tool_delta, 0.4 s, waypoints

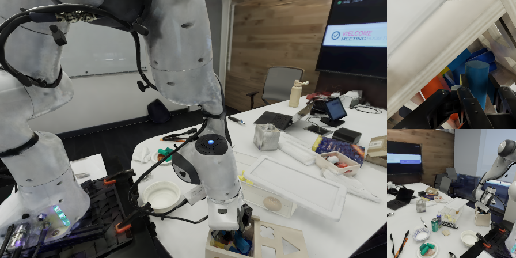R 125 530 358, 25 97 5, 82 -24 53, 27. Camera 628, 0 43 90, 100 1 0

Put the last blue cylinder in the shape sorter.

R495502515499500498477
